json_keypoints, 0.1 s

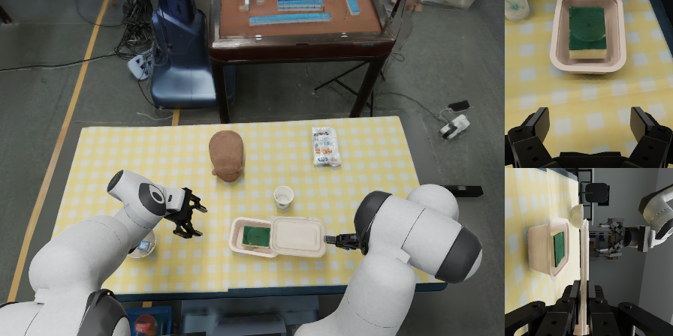R 313 -311 125, 20 98 -5, 1 5 100, 6. L 400 111 145, -14 -57 -81, -98 20 3, 73. Camera 79 -49 1147, 45 -2 -89, -7 -100 -1
{"right": {"points": [288.9, -427.8, 131.7, 313.0, -311.2, 112.3, 313.4, -309.9, 138.1]}, "left": {"points": [417.0, 179.2, 242.4, 355.1, 120.6, 146.2, 445.8, 102.1, 143.6]}}

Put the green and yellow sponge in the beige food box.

{"right": {"points": [295.1, -354.6, 130.3, 321.1, -238.8, 109.8, 321.6, -237.1, 129.7]}, "left": {"points": [416.8, 175.8, 247.4, 354.2, 111.4, 155.3, 444.5, 90.4, 155.2]}}
